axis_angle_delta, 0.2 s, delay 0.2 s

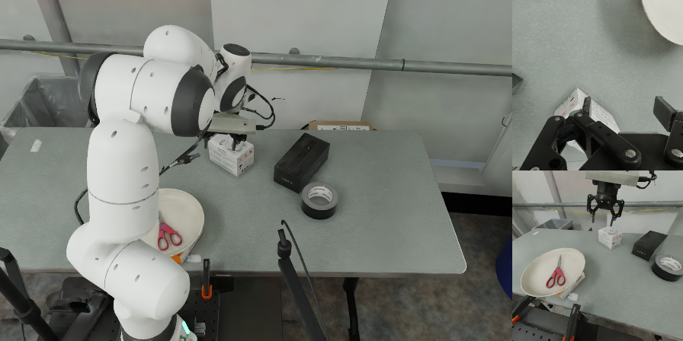R 541 -131 185, -1 18 -98, -7 98 18, 77. Camera -421 -234 1116, 68 -1 -73, -1 -100 0

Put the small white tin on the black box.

position: 9.8 -3.8 -2.4; rotation: -0.51 0.07 -0.86 18.9; gripper: 7.7
